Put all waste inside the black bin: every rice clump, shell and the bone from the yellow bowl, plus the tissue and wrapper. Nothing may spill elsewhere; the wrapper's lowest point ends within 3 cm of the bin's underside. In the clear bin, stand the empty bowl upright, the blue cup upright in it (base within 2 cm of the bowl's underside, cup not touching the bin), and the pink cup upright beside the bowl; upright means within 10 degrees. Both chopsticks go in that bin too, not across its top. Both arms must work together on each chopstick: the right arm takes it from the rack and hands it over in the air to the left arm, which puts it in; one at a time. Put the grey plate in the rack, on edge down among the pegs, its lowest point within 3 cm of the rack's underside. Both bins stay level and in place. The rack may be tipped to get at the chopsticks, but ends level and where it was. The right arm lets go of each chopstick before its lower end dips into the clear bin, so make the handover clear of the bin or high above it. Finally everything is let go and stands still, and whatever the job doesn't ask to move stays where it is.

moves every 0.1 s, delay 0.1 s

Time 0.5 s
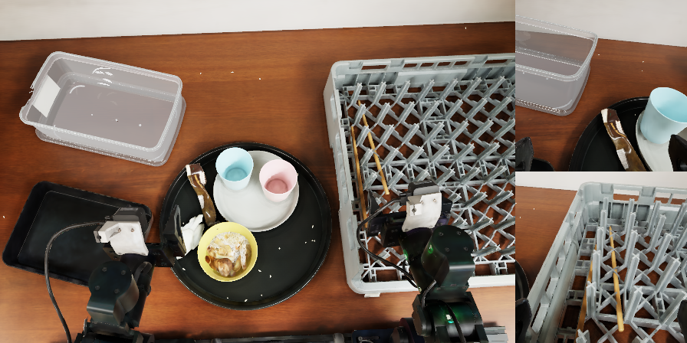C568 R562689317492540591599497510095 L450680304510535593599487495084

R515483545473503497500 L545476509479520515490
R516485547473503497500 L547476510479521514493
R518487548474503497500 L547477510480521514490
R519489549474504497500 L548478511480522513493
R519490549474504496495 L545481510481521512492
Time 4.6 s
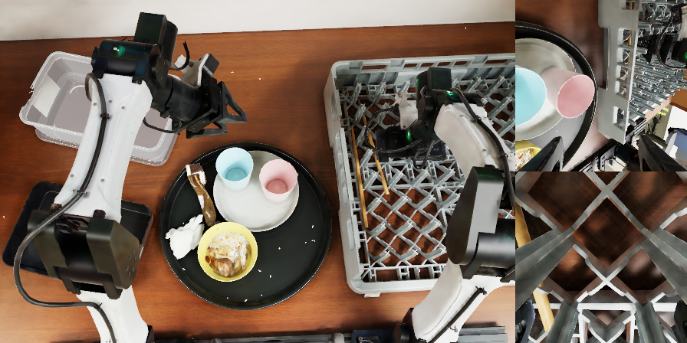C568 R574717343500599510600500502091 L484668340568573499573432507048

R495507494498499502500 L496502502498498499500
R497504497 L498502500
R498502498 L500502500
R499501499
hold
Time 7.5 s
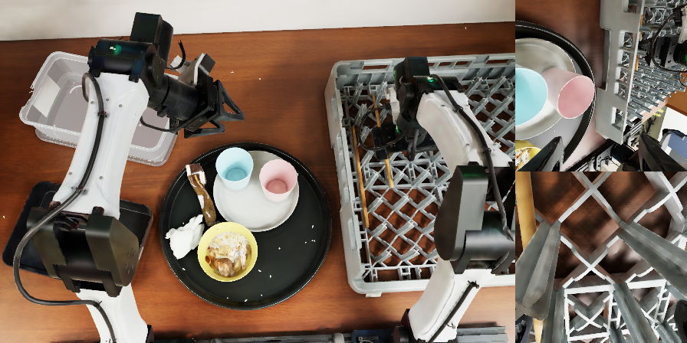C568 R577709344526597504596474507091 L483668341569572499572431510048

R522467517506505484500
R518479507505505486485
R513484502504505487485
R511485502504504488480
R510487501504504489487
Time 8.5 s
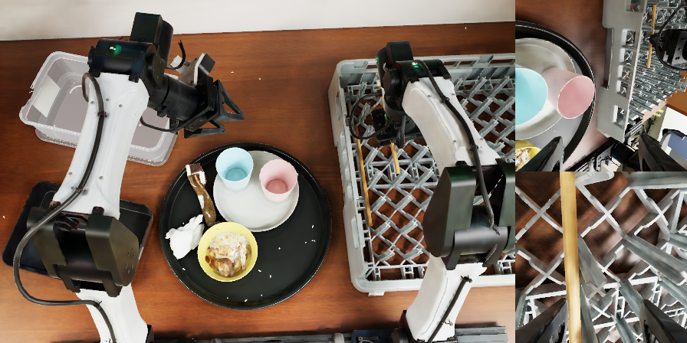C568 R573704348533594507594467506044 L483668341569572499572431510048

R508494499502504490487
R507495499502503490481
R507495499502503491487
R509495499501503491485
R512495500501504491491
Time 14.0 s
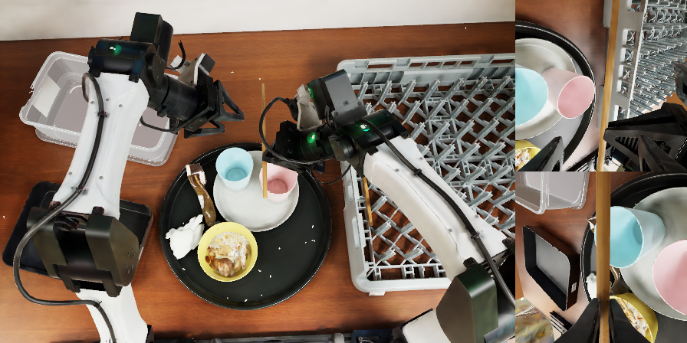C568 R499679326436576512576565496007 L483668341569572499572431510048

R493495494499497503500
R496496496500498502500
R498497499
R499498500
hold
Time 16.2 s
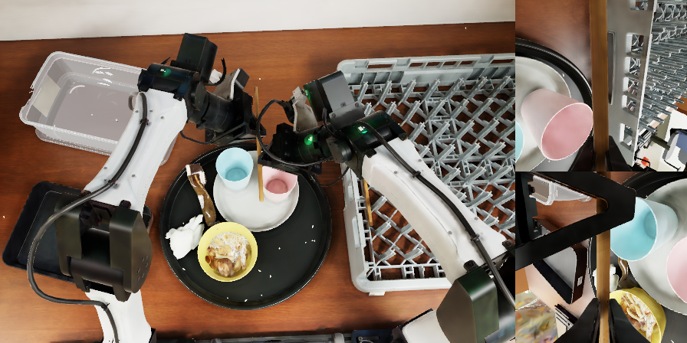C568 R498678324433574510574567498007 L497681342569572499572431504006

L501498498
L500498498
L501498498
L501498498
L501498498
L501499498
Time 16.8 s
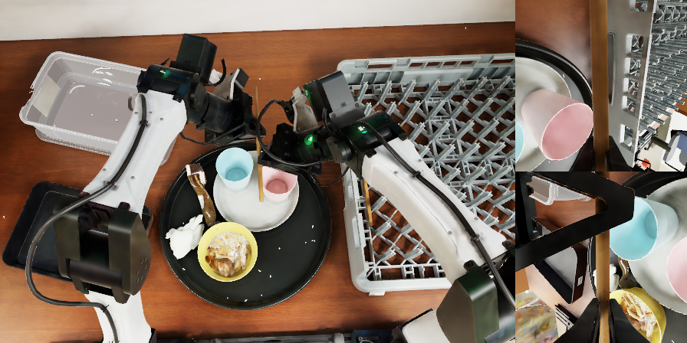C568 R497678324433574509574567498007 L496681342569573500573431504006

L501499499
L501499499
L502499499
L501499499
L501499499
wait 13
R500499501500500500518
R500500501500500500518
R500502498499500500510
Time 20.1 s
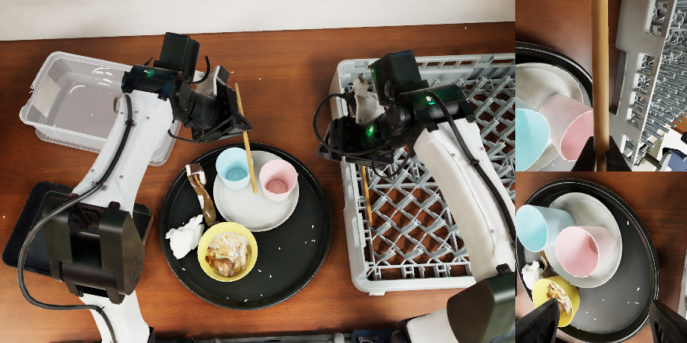C568 R534677326464592512593537499062 L487682346566575509573434519006

R582528504497496466515 L420511535493458509494
R567524504497497473516 L419511536493457509494
R555522501496497478509 L419511536492457508494
R534518498495497486500 L418511538493456508494
R519516496495498491500 L417511543494456508494
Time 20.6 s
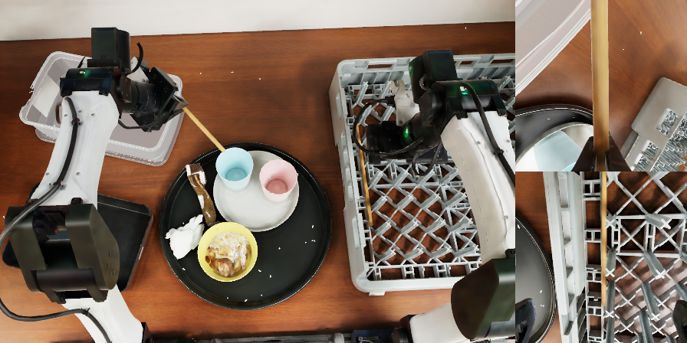C568 R559683329494599513600506501089 L458684357549581532560442555006

R509513496496499495500 L417514545494457508494
R506512496496499497500 L417518545493458507494
R504511496496500498500 L424520542494464506494
R503510496496500498500 L430521538495469504494
R503509497497500499500 L442536526493479503494
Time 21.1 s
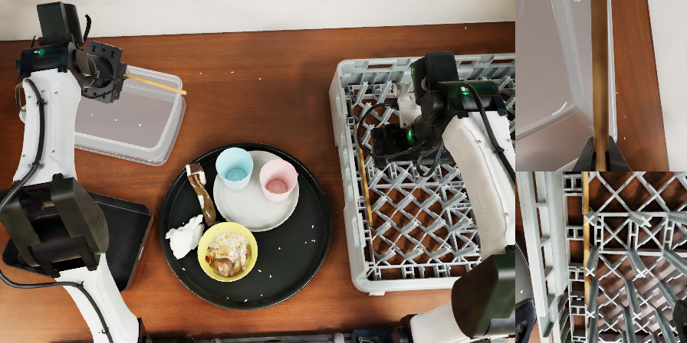C568 R563685328501599511600499503089 L426684375520585549525447581006

R502506498 L452549516492486502494
R501503499 L471575499489493501494
L486594489487496500494
L495592490489498500494
L497584495492499501494
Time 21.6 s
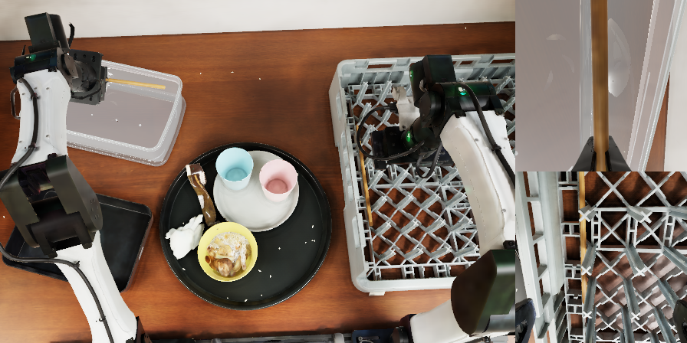C568 R563687327502600509600498503089 L413702380513587547514452586006

L495561500496498502494
L495543500498498502494
L496530499498499502494
L496527497496499502494
L497526494495499501494
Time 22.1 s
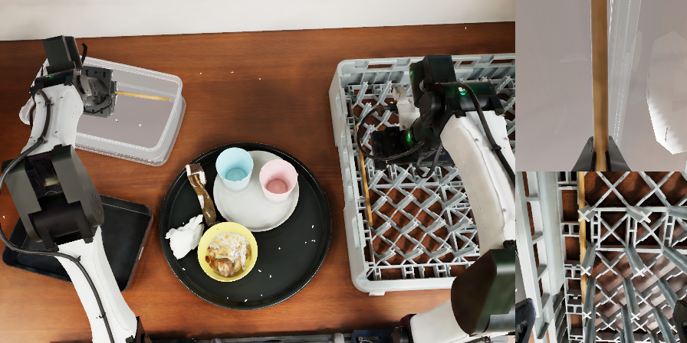C568 R563687327502600509600498503089 L413714382512586549514449585006

L497526494495499501494
L497526494495499501514
L497527493494499501512
L497526493494499501509
L497524494495499501500
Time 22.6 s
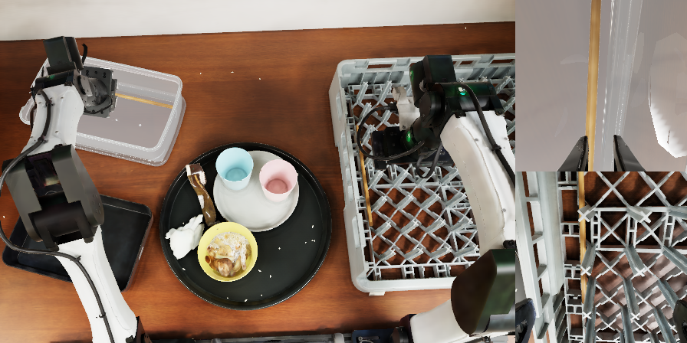C568 R564687327502600509600498503089 L412716382512586549514450585017

L498516495496499501500
L498507498
L498503499
L498502500
L498503500
L498502500
L498502500
L498502500
L498502500
L499502500
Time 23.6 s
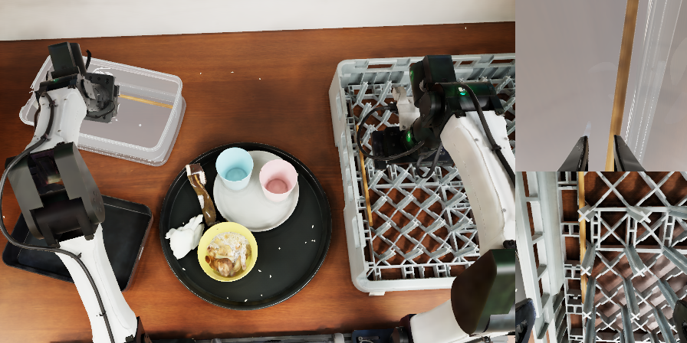C568 R564687327502600509600498503089 L412720381511588546513453587017

L499502500
L500502499
L501502499
L501502499
L499487497501500500500
L498473496502501500500
L496449492504501501500
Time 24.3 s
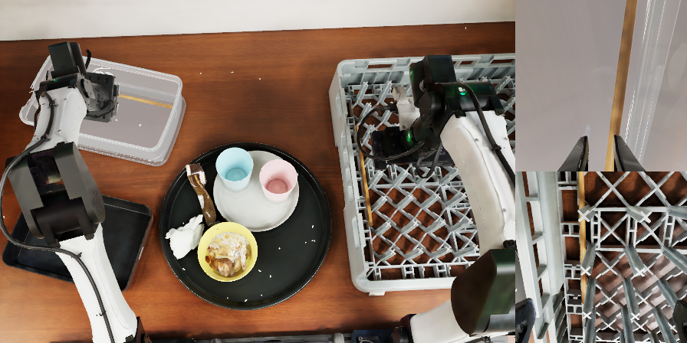C568 R564687327502600509600498503089 L412720381511588546514453587017

L493426490506500501500
L493403491509501501500
L493383497514502502500
L501371500519506502500
L508371498520509500500
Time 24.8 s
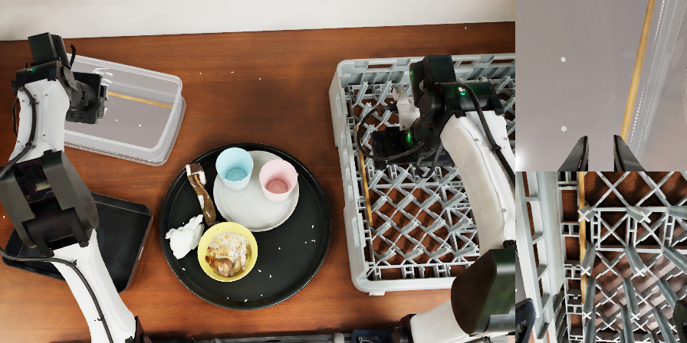C568 R564687327502600509600498503089 L409706372511592537513462592017

L529391485516517497500
L548411476514525494500
L566433471513532492508
L578446470514536490508
L588456469514540489508
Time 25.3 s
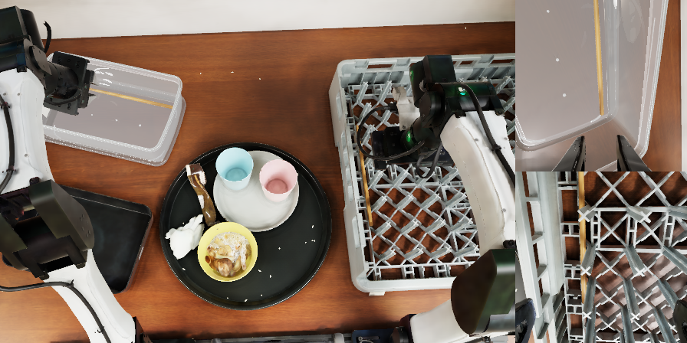C568 R564687327502600509600498503089 L417682363521590539529456585023

L590460470514541489505
R502516497497501500500 L587459471516541489507
R503532494495501500500 L585458470516540488505
R502548492494501500500 L584457468516540488506
R499555492495500501500 L584458466516540487505
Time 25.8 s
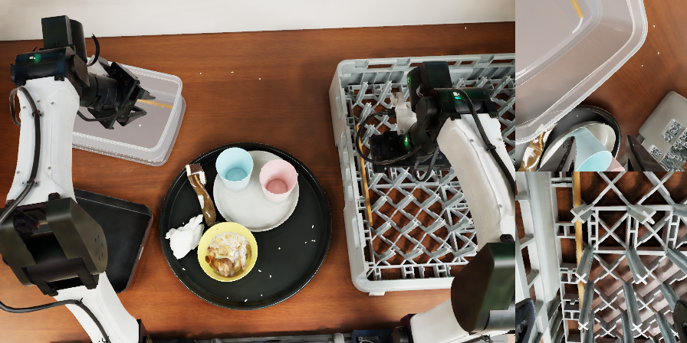C568 R564693327502600507600498502089 L444679354546585527559448562033

R498554494497500503500 L583459466516539487507
R498551495497500504500 L582460465515538487505
R498538500499500504500 L574461466514534487505
R496527504501500503500 L567462469512531488500
R496516506503499503500 L548463476510522489500
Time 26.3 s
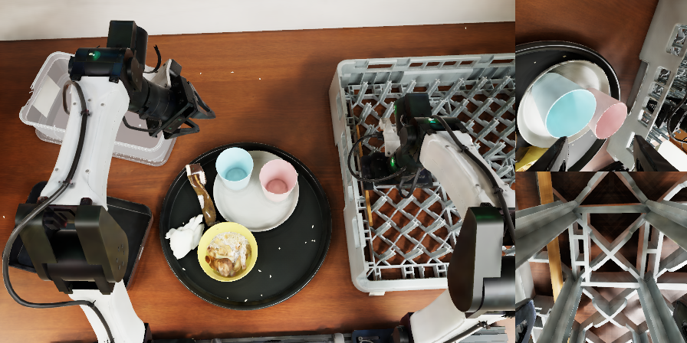C568 R565714326500600505600500501089 L470677345560579507574441530042

R497511505503499502500 L535466484509515489500
R497507502 L522472491508509490500
R498503500 L516474494506505491500
R498501500 L514474495506504492500
R498501500 L514474496505503492500
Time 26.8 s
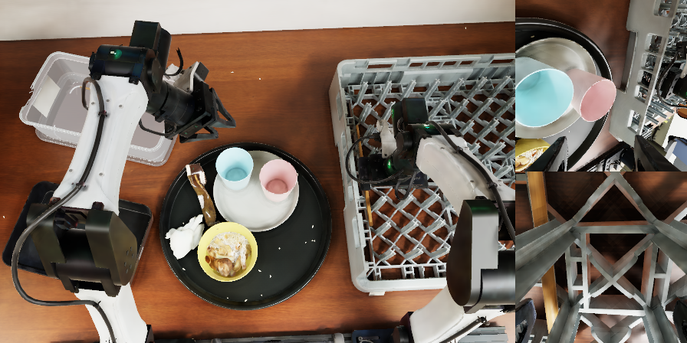C568 R564719328499600509600501502089 L479674340564577499576437515043

R498501500 L514474496505503492500
R498501500 L514475497506503492500
R498500499 L512478496505503493500
L509481496504502494500
L505483497504501496500
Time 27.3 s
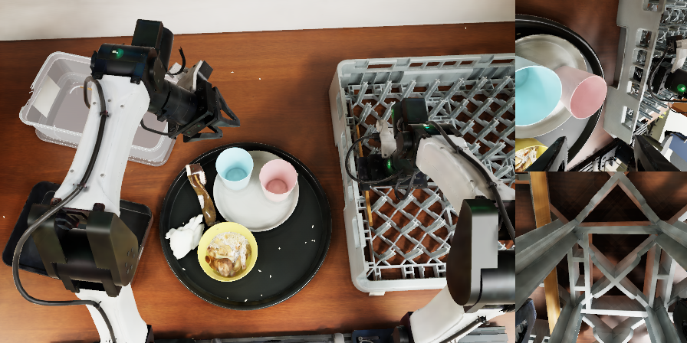C568 R564719328499600509600501502089 L481672340566575498574434513043

L502486498504500498500
L501490498503500499500
L500495500
hold
L499502501
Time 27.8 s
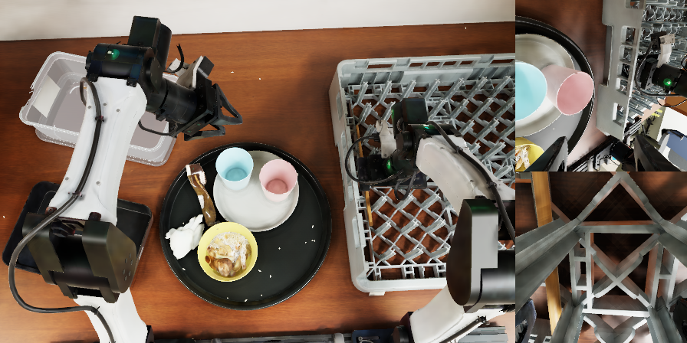C568 R564719328498600508600502502089 L483668339569572500572431510043

L499503501
L499503501
L499503501
L499503501
L499503501
L499503501
L499503501
L499503501
L499503501
L499503500
L499503500
R504501501500500496500 L499503500
R508501501500500492500 L499503500
R509501501501500491500 L499503500
R509500501501501491500 L499502500
R512498501501501489500 L500502500
R515496502501501485500 L500502500
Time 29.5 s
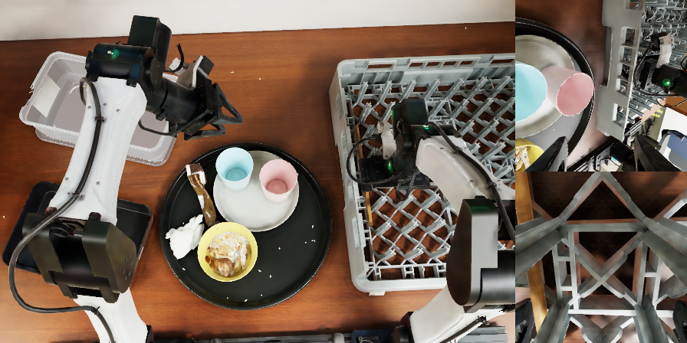C568 R566719328503600509600496502089 L483668339569572500572431510043

R519495502501501484500 L500502500
R522495503501502483500 L500502500
R523498502501503483500 L500502500
R524501502501503483500
R523501502501503485500
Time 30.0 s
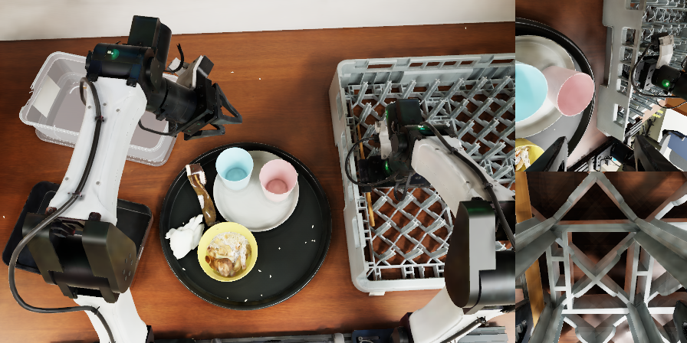C568 R567719328510599509599490504090 L483668339569572500572431510043

R523501501501503486500
R523492505500503485500
R523483509500503484500
R523468517500503480500
R521456526502503478500
R519452532504503478500
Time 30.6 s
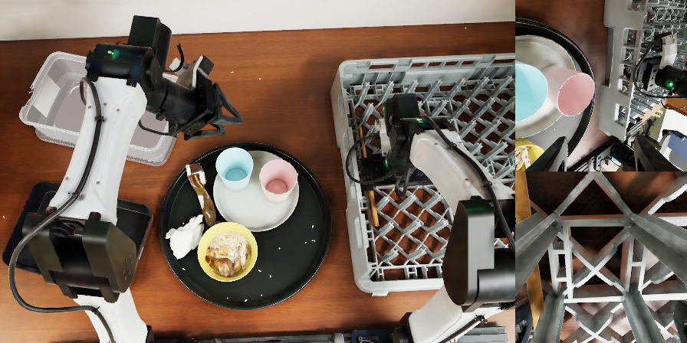C568 R568715328517598505598483505090 L483668339569572500572431510043

R518453531505503479500
R518467523505504483500
R519478518506504486500
R514488510504503488486
R509491506504503488486
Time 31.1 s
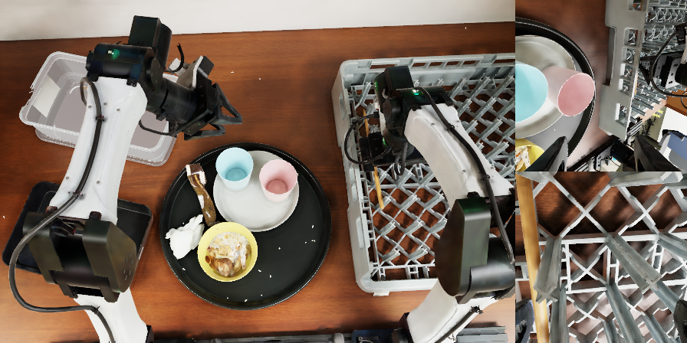C568 R568704334526596506596474505087 L483668339569572500572431510043

R507491506504503488480
R506492505503503489487
R506494505503503490481
R506495505503503491487
R505496505502503491481
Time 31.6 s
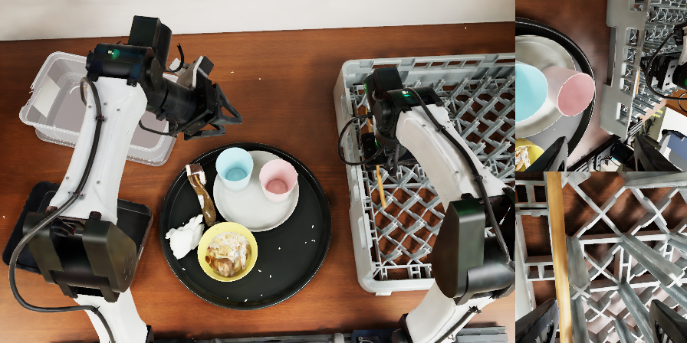C568 R565704334528596507596472505056 L483668339569572500572431510043

R505497505502503491487
R505497505502503491481
R505497505502503491487
R504497505502503491481
R504498505502503491487
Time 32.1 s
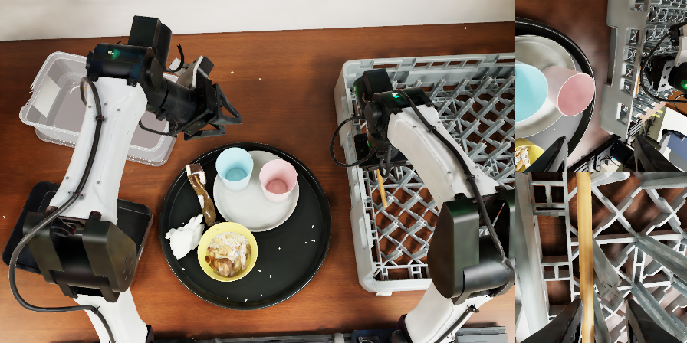C568 R562705334528596507596472504026 L483668339569572500572431510043

R506497506502502491485
R509497506502502491491
R506498506502502495500
R503499506501502498500
R501500505501502500500
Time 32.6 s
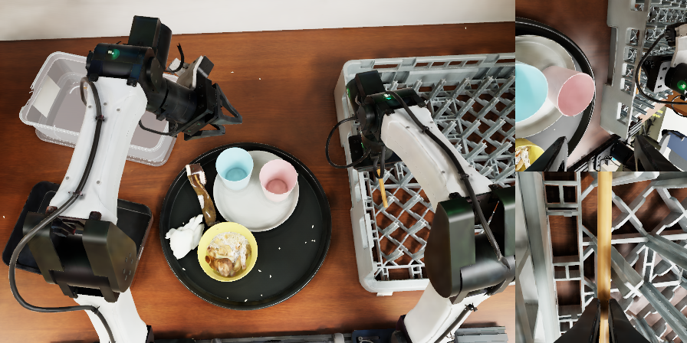C568 R560705334528596507596471504007 L483668339569572500572431510043

R498501505501502501500
R495501504500502503500
R492501504500502504500
R490501504500502505500
R489501504501501505500
R491500505501501504500
R493500505501501503500
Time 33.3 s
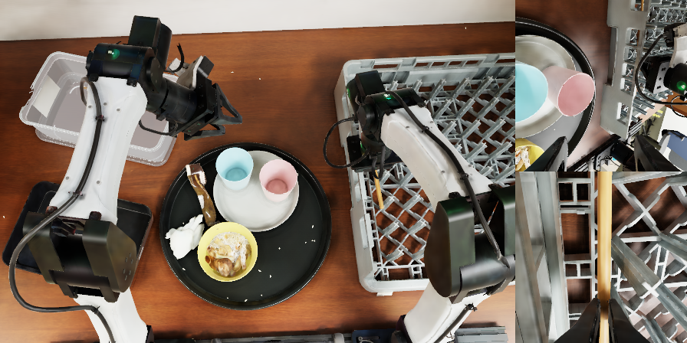C568 R558706333524597506597476504007 L483668339569572500572431510043

R495499505
R496499505
R497499506
R497499506
R498499505
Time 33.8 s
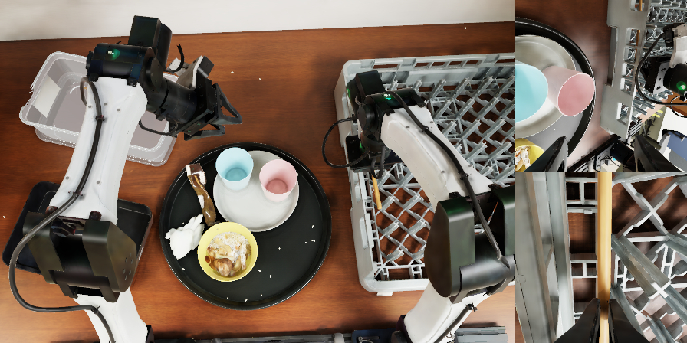C568 R557706333522597505597478504007 L483668339569572500572431510043

R498498506
R499497505502501500507
R500497504
R500499501
hold
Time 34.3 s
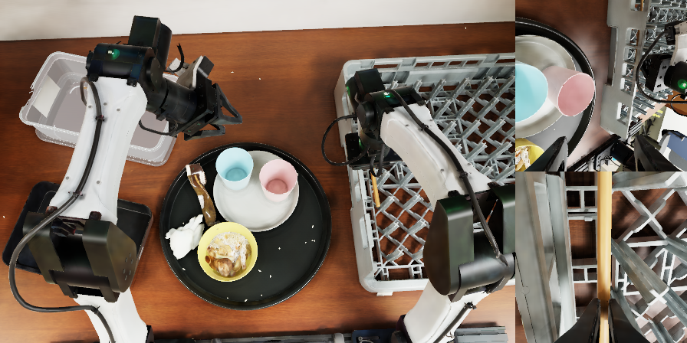C568 R556706334522597506598478502007 L483668339569572500572431510043

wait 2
R496474507503498506500
R491449513506497512500
R499444506504498516500
R512452494502499516500
R513468488500499512500
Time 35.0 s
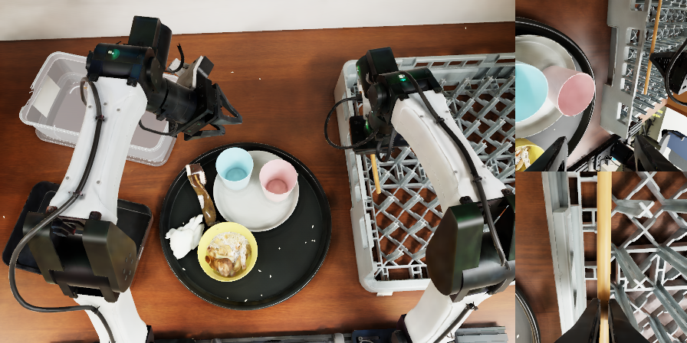C568 R556695338512599509599488501007 L483668339569572500572431510043

R505478491501498509500
R498485494502497506500
R497488494501497504500
R498488494502497503500
R499487495502497502500
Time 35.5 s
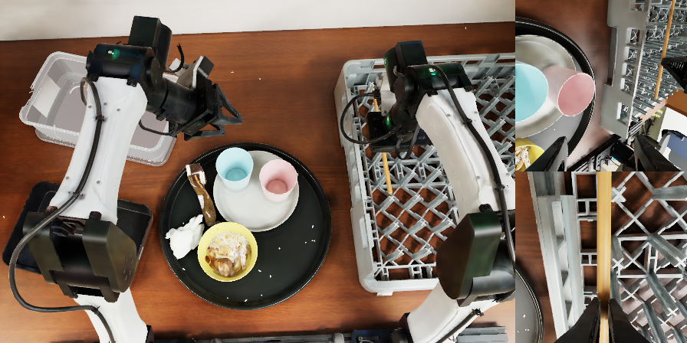C568 R559691336505600507600495500007 L483668339569572500572431510043

R500488495502498502500
R500488495502498501500
R500489497
R501494498
R501498500
